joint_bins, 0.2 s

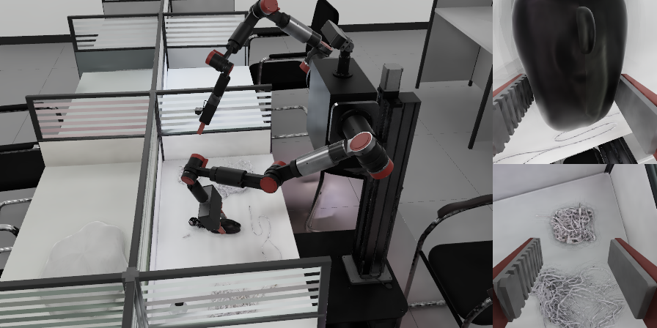R joints 34 94 -49 -76 116 52 79, 495 -216 246, 40 -10 -91, -26 -97 -1, 46. L joints -142 -110 111 -31 -26 99 -18, 437 138 30, -38 -20 -90, -15 -95 28, 56. Camera 500 1558 1275, -9 -82 -56, -99 11 0

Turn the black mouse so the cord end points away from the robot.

128 128 128 128 128 128 128 169 128 128 128 127 128 128 128 57
